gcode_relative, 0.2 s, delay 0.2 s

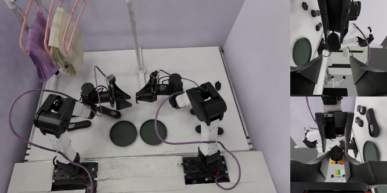R 312 -8 159, 7 100 -2, -4 -2 -100, 32. L 285 41 165, 10 -100 0, 3 0 100, 69. Camera -166 -26 967, 50 -1 -86, -5 -100 -1

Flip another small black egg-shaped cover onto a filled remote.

T1 G91 G1 X-0.1 Y0.1 Z0.2 A0.2 B-0.1 C-0.1 S21.7
T2 G91 G1 X0.3 Y-3.2 Z0.5 A0.2 B-0.3 C-0.1 S69.9
